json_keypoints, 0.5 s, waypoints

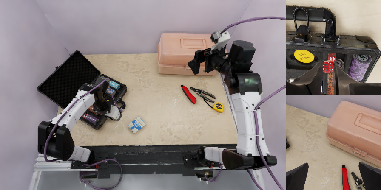R 374 -240 394, 85 39 -37, 42 -91 0, 90. L 262 235 99, -4 -15 -99, -88 47 -4, 17. Camera -83 7 925, 47 0 -88, -1 -100 -1
{"right": {"points": [272.9, -286.6, 438.3, 351.3, -189.8, 394.7, 397.3, -290.0, 394.1]}, "left": {"points": [266.0, 253.2, 217.8, 245.2, 243.7, 98.6, 278.2, 226.2, 100.0]}}

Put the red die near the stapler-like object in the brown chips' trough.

{"right": {"points": [272.6, -286.4, 438.1, 351.3, -189.5, 394.9, 397.1, -289.7, 394.1]}, "left": {"points": [257.3, 271.7, 218.5, 239.1, 263.4, 99.8, 256.3, 253.3, 99.5]}}
